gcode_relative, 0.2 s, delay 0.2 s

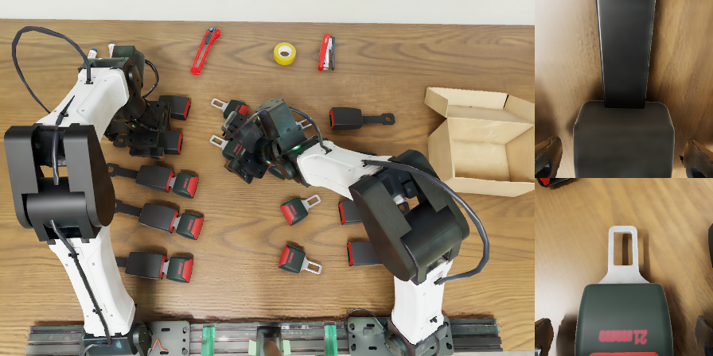R 392 63 19, 32 61 -73, 88 -47 -1, 84. L 415 234 19, -3 -17 -99, 100 -8 -2, 76. Camera 60 28 788, 33 -4 -94, -2 -100 3

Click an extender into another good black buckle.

T1 G91 G1 X0.0 Y0.0 Z0.0 A-0.2 B0.1 C0.3 S21.0
T2 G91 G1 X0.4 Y-0.1 Z0.0 A0.0 B0.0 C0.0 S13.1
